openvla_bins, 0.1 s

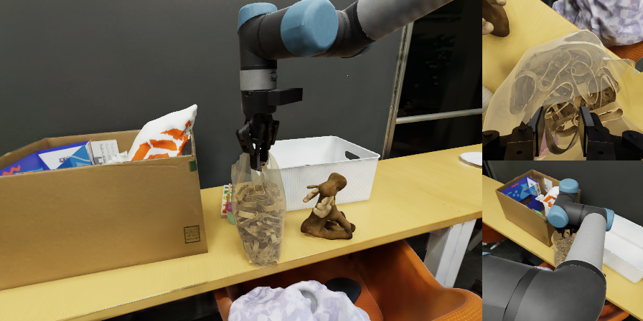R 43 -3 546, 4 94 34, -64 29 -72, 27. Camera 420, -4 -94 -34

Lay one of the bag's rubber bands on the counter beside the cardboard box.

123 123 113 130 136 134 0
